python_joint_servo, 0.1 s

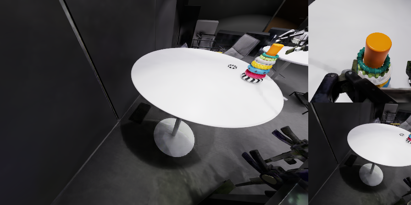R joints -40 43 -9 -84 54 90 41, 561 -305 169, 29 77 -57, 94 -33 3, 78. Camera 351 492 328, 62 -30 -73, -43 -90 1
arm.servo_j([-0.695, 0.750, -0.154, -1.471, 0.934, 1.578, 0.720])
arm.gripper.move(0.078)

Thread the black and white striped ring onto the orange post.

arm.servo_j([-0.732, 0.833, -0.157, -1.307, 0.918, 1.516, 0.795])
